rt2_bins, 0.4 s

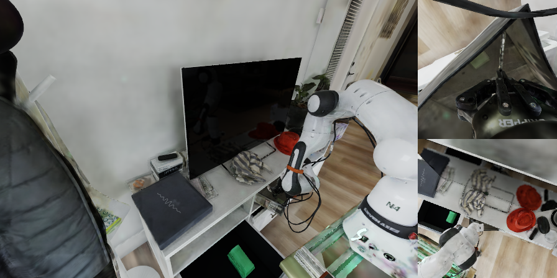R 413 -101 364, 22 6 -97, 21 97 11, 4. Camera -28 632 1222, 75 -41 -52, -47 -88 2

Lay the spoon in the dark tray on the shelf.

0 129 128 118 128 128 128 254
